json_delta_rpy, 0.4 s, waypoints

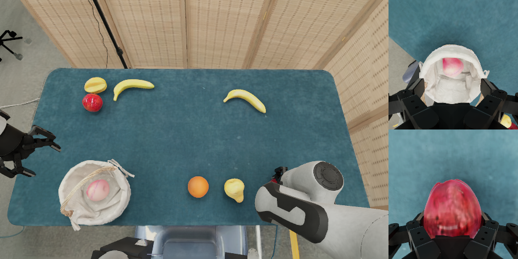R 356 -294 39, 0 0 -100, -100 -8 0, 72. L 314 458 242, -17 -30 -94, 87 -49 0, 85. Camera 238 12 851, 36 4 -93, 14 -99 1

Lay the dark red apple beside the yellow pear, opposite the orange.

{"right": {"position": {"x": -0.3, "y": -1.3, "z": 0.6}, "rotation": {"roll": 0.0, "pitch": 0.0, "yaw": -0.3}, "grip": 0.38}, "left": {"position": {"x": -0.9, "y": -1.1, "z": 1.1}, "rotation": {"roll": 0.1, "pitch": -0.3, "yaw": -0.1}}}
